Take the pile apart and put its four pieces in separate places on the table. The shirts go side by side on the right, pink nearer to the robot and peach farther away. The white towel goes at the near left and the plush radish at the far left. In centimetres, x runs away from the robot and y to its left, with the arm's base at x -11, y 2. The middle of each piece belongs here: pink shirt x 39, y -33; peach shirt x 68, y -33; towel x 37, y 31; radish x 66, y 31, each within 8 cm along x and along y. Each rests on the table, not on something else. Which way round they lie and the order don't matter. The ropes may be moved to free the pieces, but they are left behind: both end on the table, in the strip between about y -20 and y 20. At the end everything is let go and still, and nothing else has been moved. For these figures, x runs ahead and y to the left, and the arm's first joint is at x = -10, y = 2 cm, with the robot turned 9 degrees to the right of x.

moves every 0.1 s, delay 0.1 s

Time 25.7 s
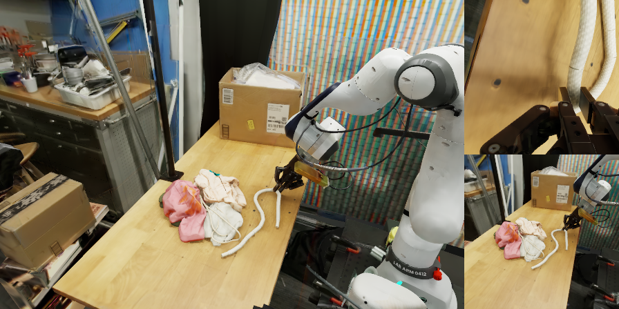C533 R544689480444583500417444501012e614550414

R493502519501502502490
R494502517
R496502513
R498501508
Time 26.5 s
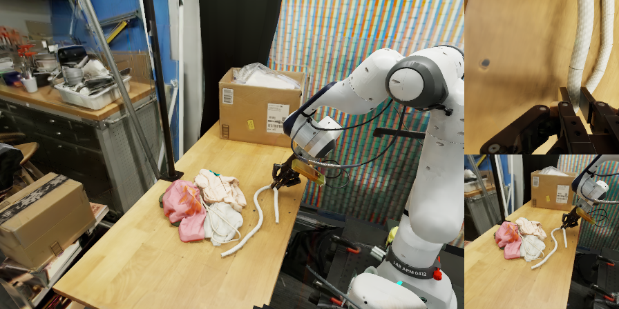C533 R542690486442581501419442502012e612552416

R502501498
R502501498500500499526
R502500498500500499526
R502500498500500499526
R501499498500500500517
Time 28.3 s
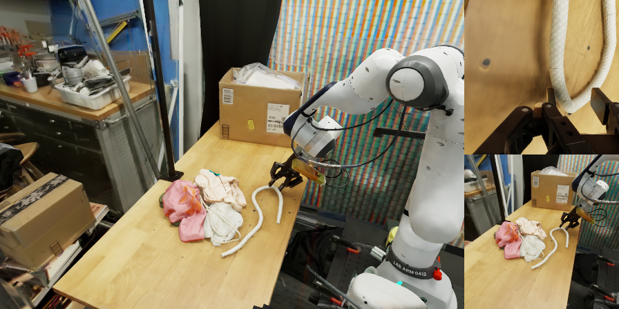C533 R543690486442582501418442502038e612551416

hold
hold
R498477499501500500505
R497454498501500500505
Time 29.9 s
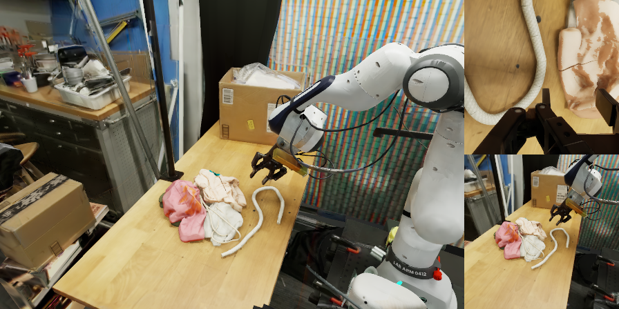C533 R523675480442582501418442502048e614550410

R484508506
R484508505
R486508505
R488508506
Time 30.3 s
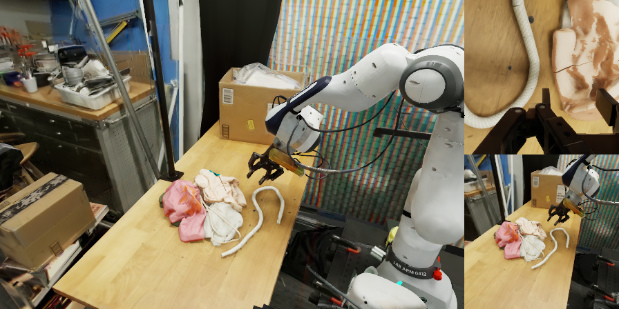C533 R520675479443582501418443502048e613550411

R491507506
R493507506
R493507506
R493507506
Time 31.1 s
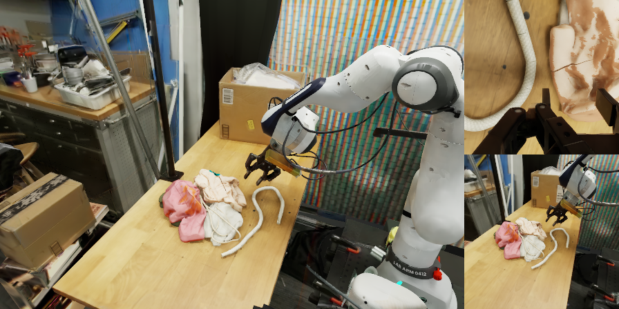C533 R518677481443582501418443503048e609551412

hold
R501497499
R502498499
R502498499
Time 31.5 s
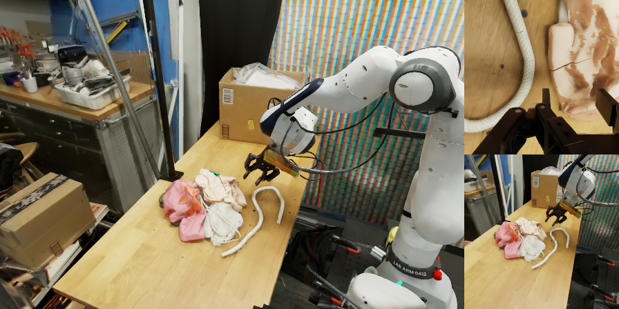C533 R518678481443582501418443503048e609551412

R502498499
R502498499
R502498499
R502498499
R502498498
R502498498
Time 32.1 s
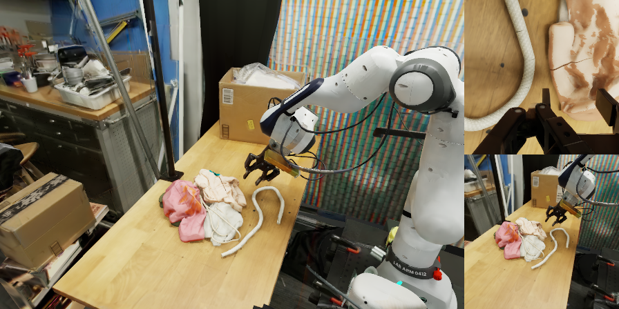C533 R518677482443582501418443503048e609551412

R502499498
R502500497
R502501498
R501501498
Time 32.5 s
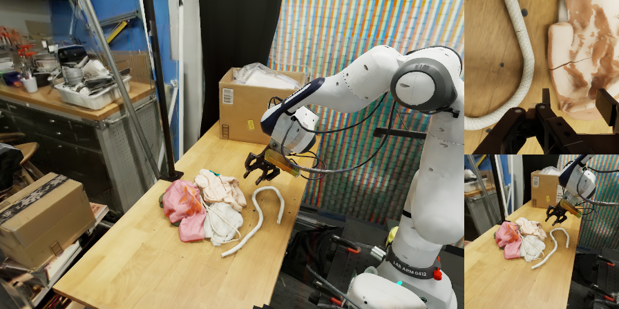C533 R518677481443582501418443503048e609551412

hold
hold
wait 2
R491512498
R483521497500501500500
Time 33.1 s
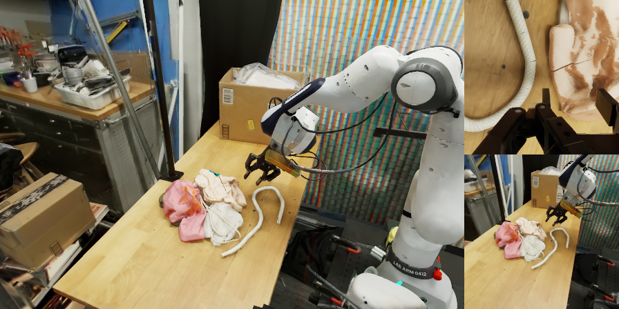C533 R518677481442582501418442503048e609551412

R481527497
R478531501
R478531505
R479528508
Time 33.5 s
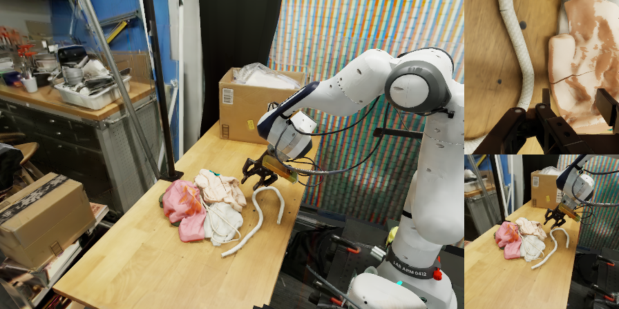C533 R514683478442581500419442504048e604553413

R481525509
R484519509
R486516508
R486514507
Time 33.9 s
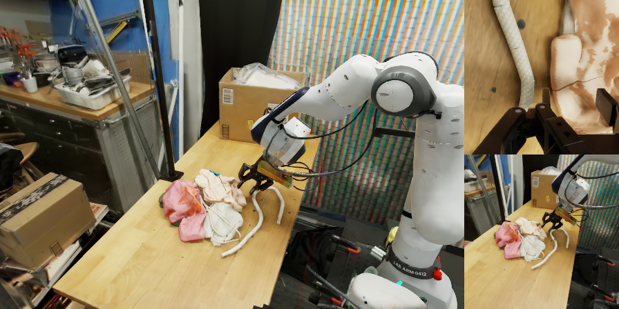C533 R511687478442582501418442503048e599556415

R488512507
R490510506
R492509506
R493510506501501499494
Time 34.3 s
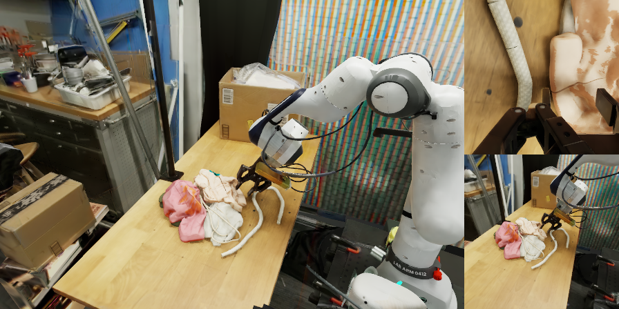C533 R510689479442582501418442503048e598557416

R493512506501501499494
R493514505501501499460
R493516505501501499460
R493514506501501499461
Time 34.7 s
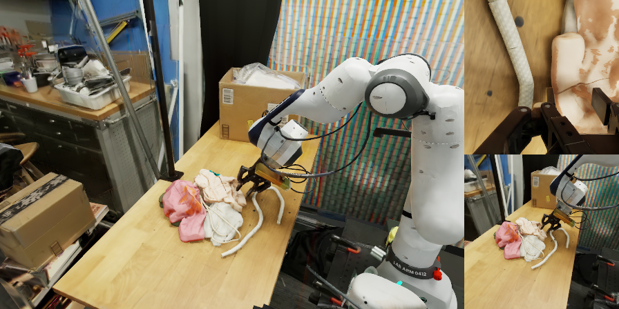C533 R510690479442582501418442504030e597557416

R494511506501500499471
R493509506501500500480
R493507506501500500489
R493507506501501500491
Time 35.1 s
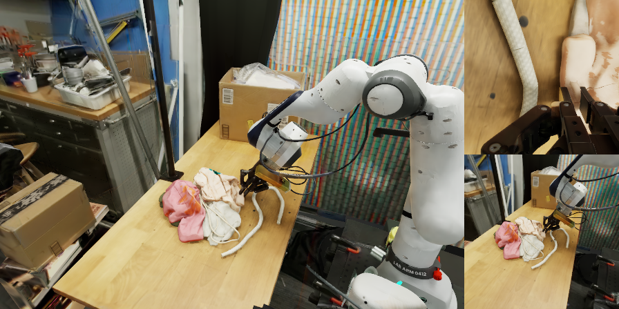C533 R510691479442582501418442503010e596558417

R493507506500501499491
R494506505500501499491
R496506504
R499505503
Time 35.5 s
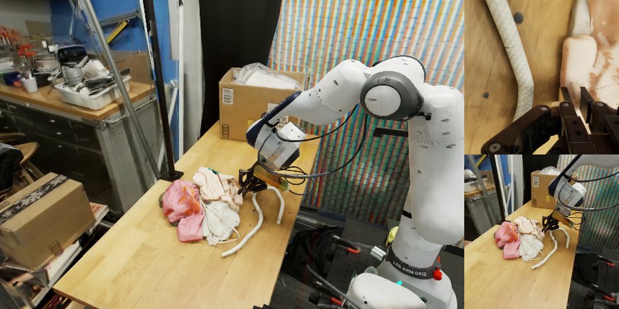C533 R508692480442581502419442503010e595558417

R501505502
R502505501
R503504500
R503488501
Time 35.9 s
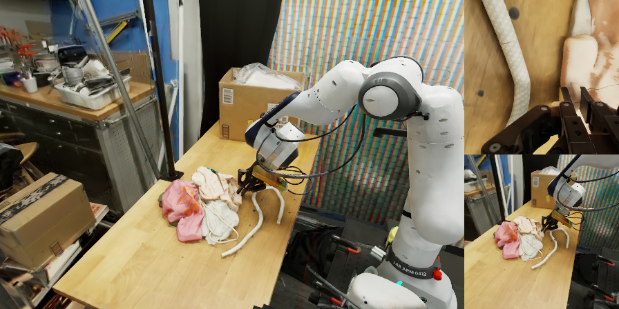C533 R508692480442581502419442503010e595558417

R504473502
R505455506
R507438508
R510424514
R514417515
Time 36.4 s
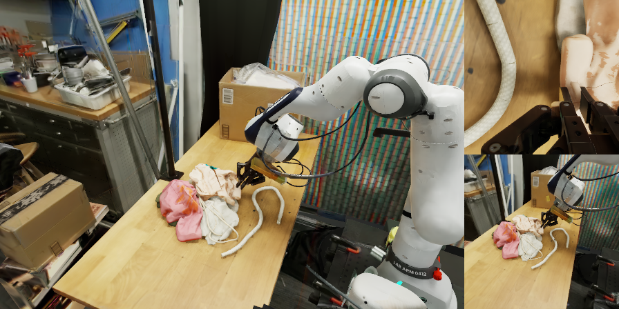C533 R507681486444583505417444502010e599556416

R515438506497499502491
R514461497496499501491
R513482489495499500491
R512496486495499498491
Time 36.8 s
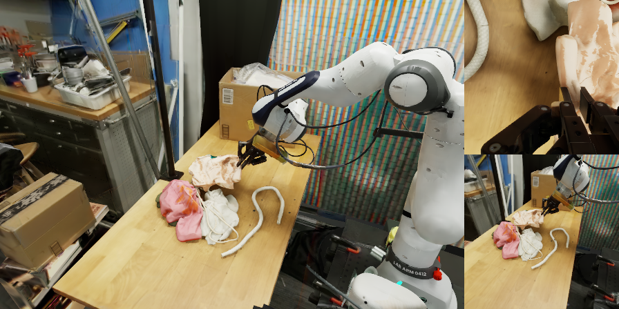C533 R508666491441581506419441502010e607552413

R512499485496499498491
R511498486496499498491
R510496488497499499491
R507494491
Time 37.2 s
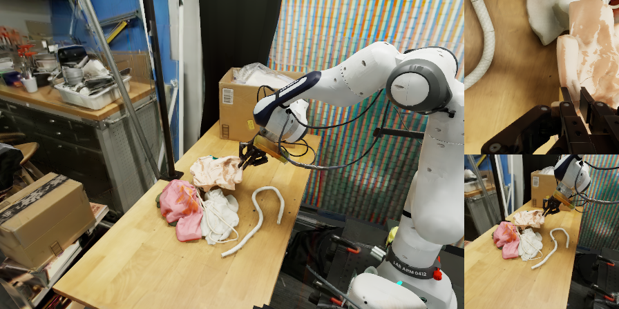C533 R510667489443582503418443503010e608552413

R504494494
R501496497
R499498499
hold
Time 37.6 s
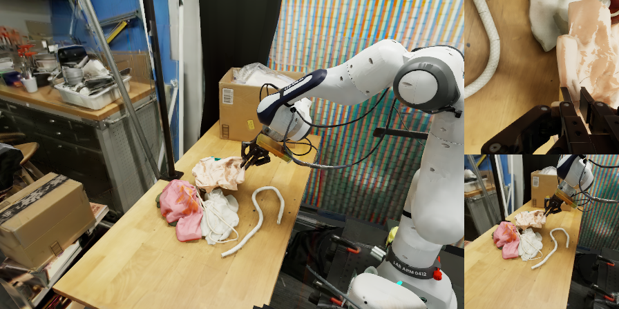C533 R511665487442582502418442504010e611551412

R498502502
R499502502
R499502503
R499502503
R499503518500503500491
R499503533500506500491
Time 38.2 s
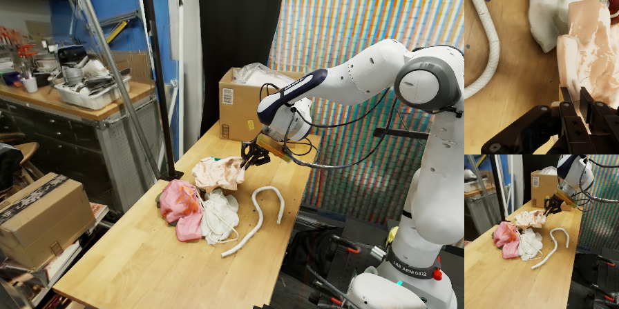C533 R511665487442582502418442504010e611551412

R499503546500509500491
R497504554500510500491
R495505557500511500491
R494506557500511500491
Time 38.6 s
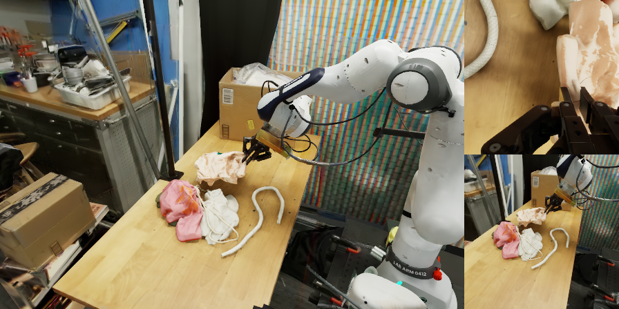C533 R513665499443582508419443511010e608552415

R493508557499511500491
R492510557499512500491
R492511557499512500491
R491515556499512500491
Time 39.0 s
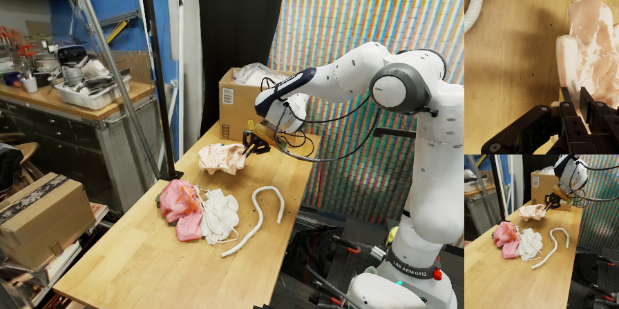C533 R514666514445582515420443520010e602556420

R489518556499512501491
R488520555500512501491
R486526552500513501491
R483532550500514502491
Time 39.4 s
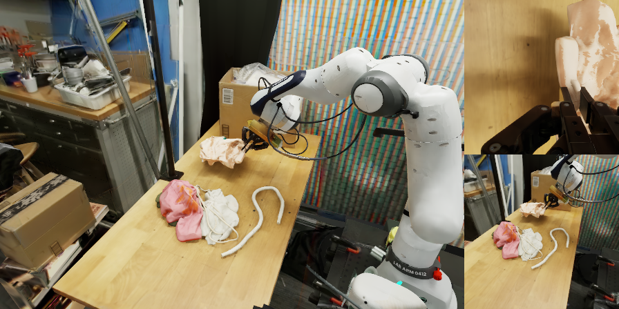C533 R513670527448583520422444529010e595562426

R482534546500514502491
R484528537501511502491
R487528529501508502491
R489526522501505503491
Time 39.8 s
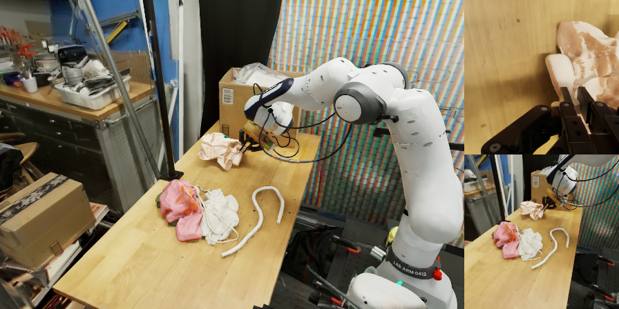C533 R511678536451583524425445537010e588569431

R491524518501504503491
R492521516501503503491
R492518514502502503491
R493516512502502503491
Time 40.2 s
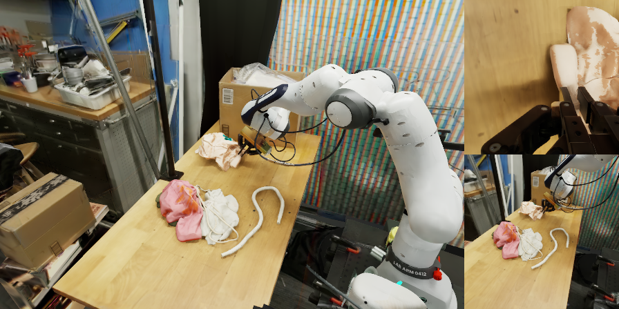C533 R510684538451584525426445539010e585573434

R493514511502501503491
R494514510502501503491
R495512510502501503491
R495511510503500502491
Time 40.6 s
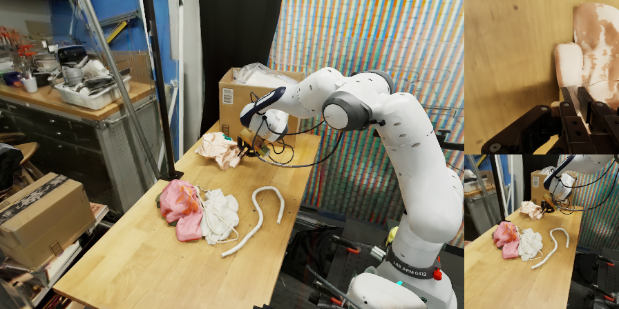C533 R510686539451583525427445541010e584575435

R495511509503500502491
R495509509503500502524
R495508508502500503524
R496506508502500503524
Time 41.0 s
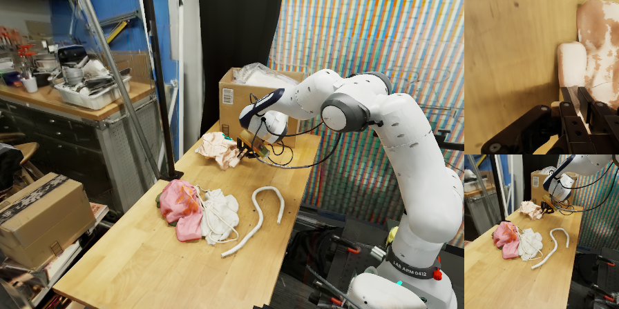C533 R509688540451584526427445540019e584576436

R497505508502500503515
R497505507502500503506
R496505506502500502500
R497505506
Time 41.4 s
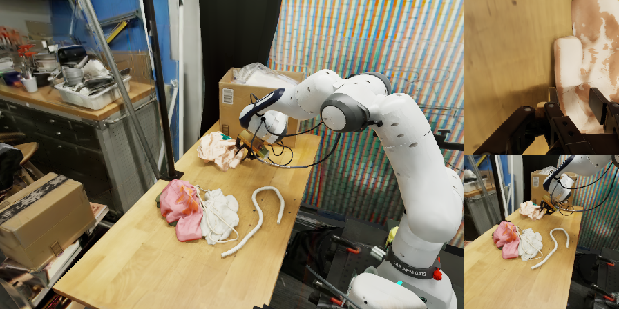C533 R509688540450583526428444540034e584576436

R498504504
R498502503
hold
hold
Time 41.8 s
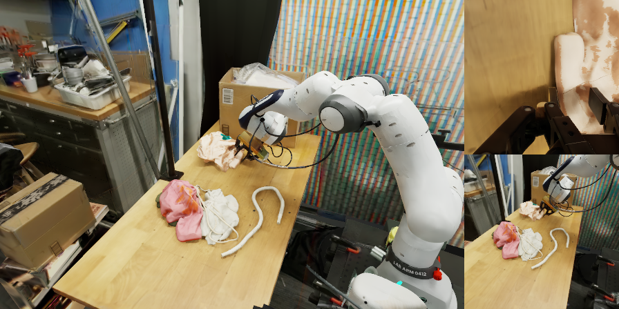C533 R508690542450582527428443539034e583578437

hold
hold
hold
R501500498
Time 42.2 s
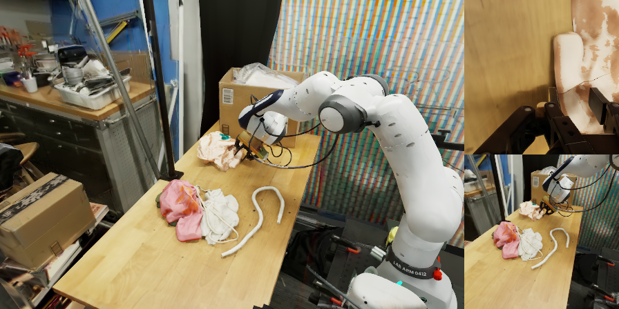C533 R508689542450582527428443539034e583578437

R501500498
R501500498
R501500498
R501500498
R501500498
R501500498
R501500498
R501500498
R501500498
R501500498
R501499499
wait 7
R507478496
R513456492
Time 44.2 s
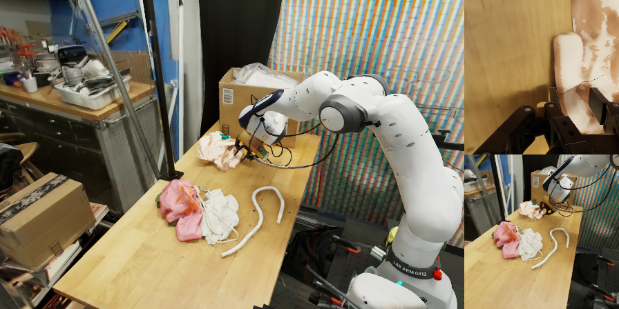C533 R508689542450582527428443539034e584576436

R514442481500498499500
R514436469499496498500
R508450455498490494500
R503467446498486491500
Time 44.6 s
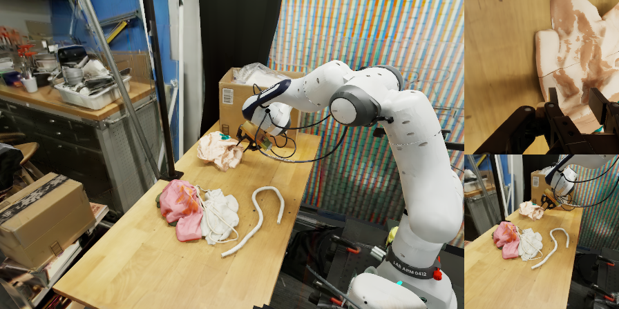C533 R510671538449581529426442534034e589568430

R502484454497487491500
R499494455498487490500
R497498456499486489500
R497498459499487489500
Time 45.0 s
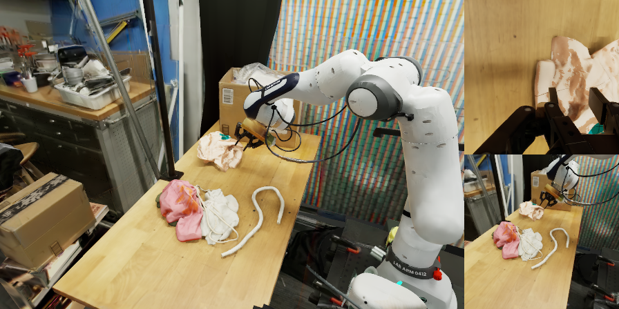C533 R508666524453585522417448522034e594561423

R495496457499486489500
R494494455499485489500
R496494460499486490500
R496493459500486489500
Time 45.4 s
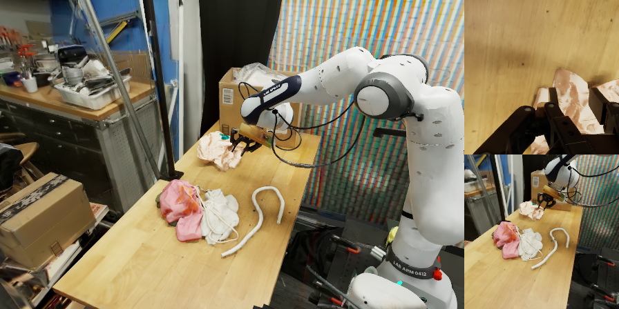C533 R504665511457589515410456507034e596558418

R496493458500486489500
R497494461501487489500
R496493460501487489500
R496493459501486488500
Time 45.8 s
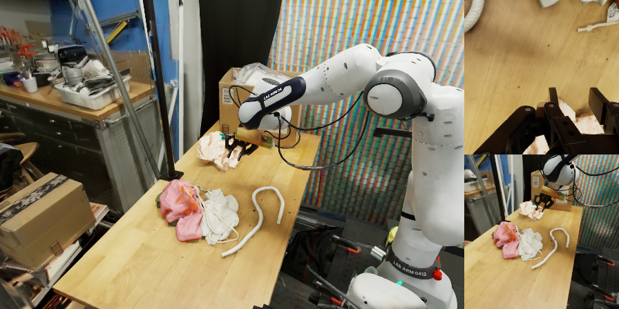C533 R501663498463592511407464492034e598556415

R497494463501487489500
R497493463501487489500
R497493462502487488500
R497494465502488489500
